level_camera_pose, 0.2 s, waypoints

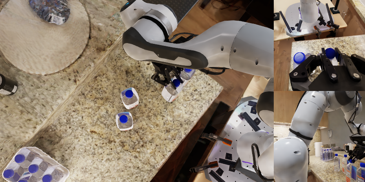R 143 971 226, 51 66 -55, -73 -1 -69, 30. Camera 1150, 0 98 20, 100 0 0
R536743307551566445427499431030

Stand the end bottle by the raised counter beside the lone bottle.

R536744308552567447429500430000
